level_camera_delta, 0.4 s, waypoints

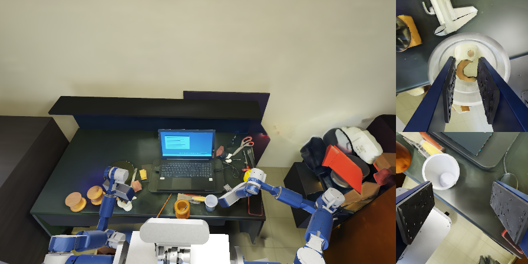R 156 1058 518, -24 91 35, 82 0 57, 59. L -409 1153 540, 0 100 1, 93 1 -37, 22. Camera 1245, 1 73 68, 100 -1 0

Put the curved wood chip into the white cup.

R499499504500500500501 L501530499500500500489
